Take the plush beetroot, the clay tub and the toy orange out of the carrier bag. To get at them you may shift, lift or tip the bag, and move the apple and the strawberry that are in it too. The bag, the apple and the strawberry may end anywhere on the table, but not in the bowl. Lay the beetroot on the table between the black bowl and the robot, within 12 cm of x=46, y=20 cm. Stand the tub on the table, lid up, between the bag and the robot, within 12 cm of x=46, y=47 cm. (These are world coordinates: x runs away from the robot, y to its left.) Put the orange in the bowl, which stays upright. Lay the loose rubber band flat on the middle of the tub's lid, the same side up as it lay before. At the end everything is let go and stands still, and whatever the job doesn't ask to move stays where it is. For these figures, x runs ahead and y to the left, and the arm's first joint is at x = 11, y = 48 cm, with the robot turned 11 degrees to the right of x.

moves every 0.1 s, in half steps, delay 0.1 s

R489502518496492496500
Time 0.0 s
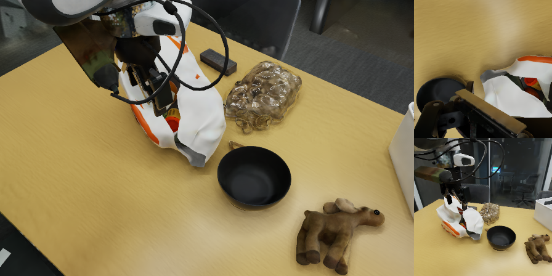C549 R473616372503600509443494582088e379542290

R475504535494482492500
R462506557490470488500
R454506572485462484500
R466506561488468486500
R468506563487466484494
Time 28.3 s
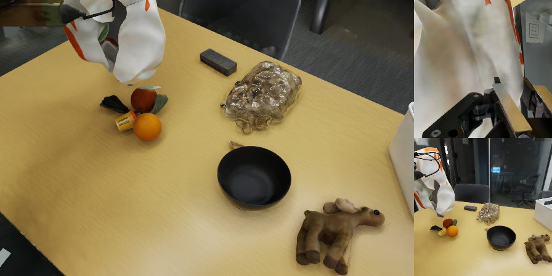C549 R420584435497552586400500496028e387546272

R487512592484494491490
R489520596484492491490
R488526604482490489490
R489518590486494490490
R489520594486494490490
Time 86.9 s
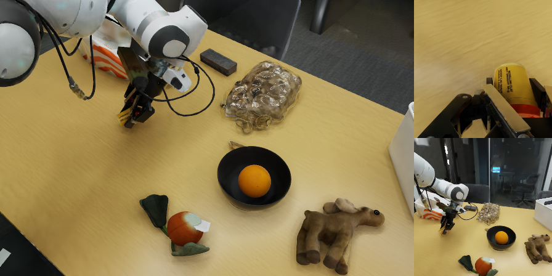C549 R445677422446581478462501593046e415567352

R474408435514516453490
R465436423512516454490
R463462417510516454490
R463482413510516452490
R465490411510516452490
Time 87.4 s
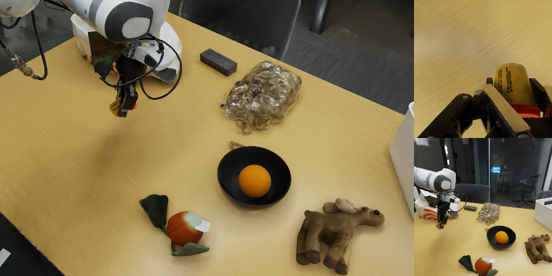C549 R444664415473595488474504596046e403549332

R465494409510516452490
R467494409512516452490
R467492409512516452490
R465492411512516452490
R467492415514514451490
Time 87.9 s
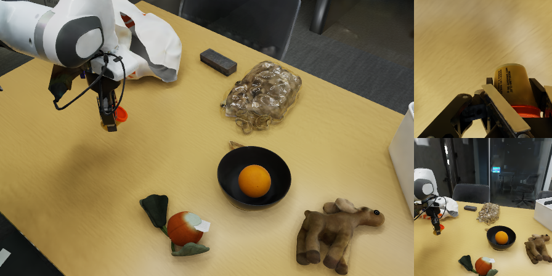C549 R441665403501600493485507599046e397542313

R471494419514514449490
R477498423514514449490
R484504427512516450490
R488512434512516450490
R492520440510516450490
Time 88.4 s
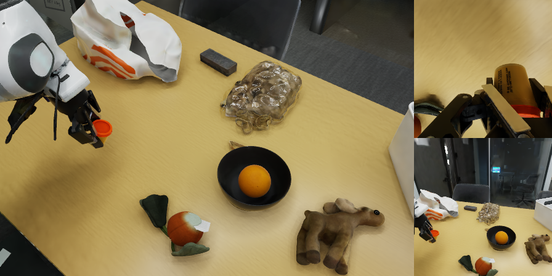C549 R436666390535594498499503600046e389541296

R496530450507512456490
R499536460503510466490
R503536470501508474490
R507534478499506480490
R508526486498502486490
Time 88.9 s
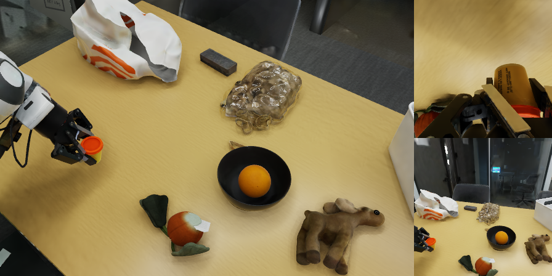C549 R434671383554584498507498600046e384541295

R508526492498502488490
R510524496498502490490
R510524496496502490490
R510524496496500490490
R510524498496500490490
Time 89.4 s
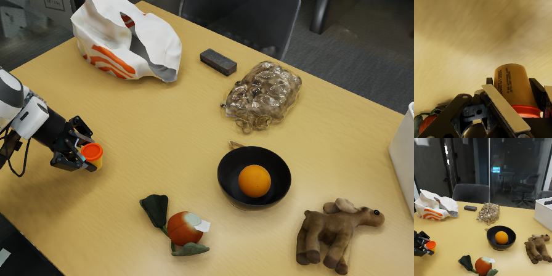C549 R434675382558581497509497600046e385541300

R510522498496500490490
R510516500494500492490
R510508500494500494490
R512502502494500494490
R514500504496498494490
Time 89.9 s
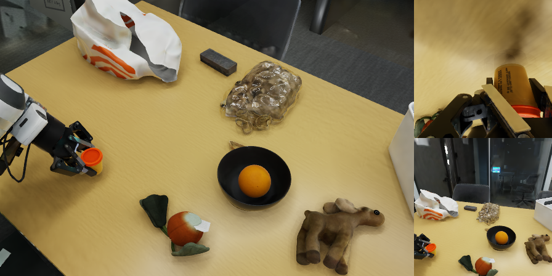C549 R434678381560580496510498600046e385540303

R512500502496498494490
R512500502496498496490
R510500502
R508500502
R504500502
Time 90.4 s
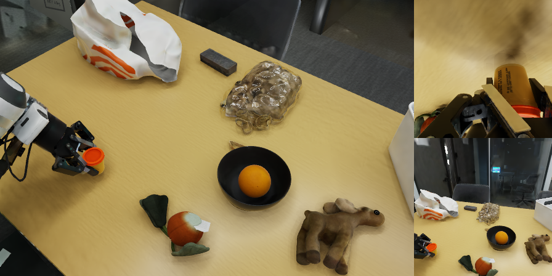C549 R435678381561579495509498600046e385541304

hold
hold
hold
R500504498
R500510498
R500512498
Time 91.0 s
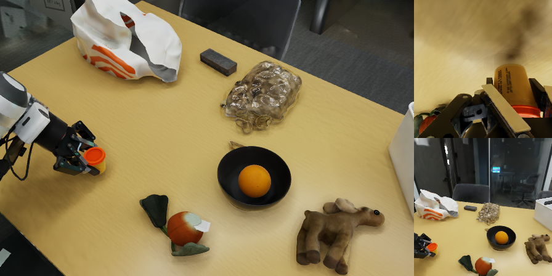C549 R435678382561579495509499600046e386541305

R500518498
R498520500
R496518502
R496520504
R494520504
